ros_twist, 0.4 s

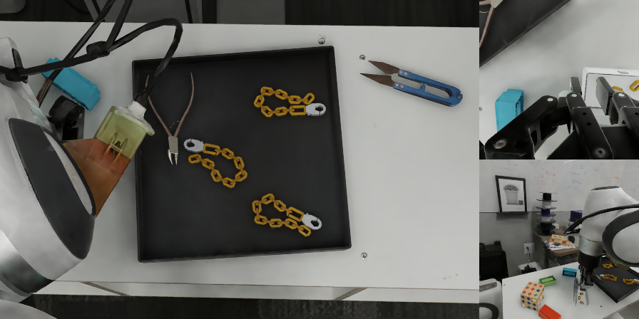R 621 211 32, 8 -5 -100, -86 51 -10, 24. Camera 448 5 858, 22 2 -98, 1 -100 -2

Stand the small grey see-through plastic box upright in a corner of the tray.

twist: {linear: {x: 0.000, y: -0.001, z: 0.001}, angular: {x: 0.00, y: 0.00, z: 0.00}}
gripper: {position: 0.024}
